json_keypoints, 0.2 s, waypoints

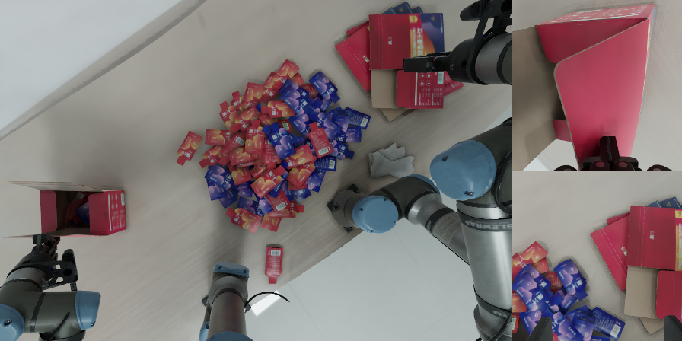R 294 -541 439, 40 -22 -89, -49 -87 0, 87. L 525 506 252, 47 8 -88, -73 59 -34, 1. Camera 302 -66 999, 4 -3 -100, -60 -80 0
{"right": {"points": [246.3, -514.7, 545.9, 320.2, -494.3, 439.1, 267.4, -587.9, 438.7]}, "left": {"points": [468.8, 495.6, 357.5, 517.7, 511.8, 248.6, 532.9, 499.5, 255.6]}}

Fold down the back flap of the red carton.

{"right": {"points": [246.2, -514.7, 545.8, 320.1, -494.3, 438.9, 267.2, -587.9, 438.6]}, "left": {"points": [476.7, 485.2, 343.1, 524.6, 504.7, 234.4, 539.5, 492.7, 240.7]}}
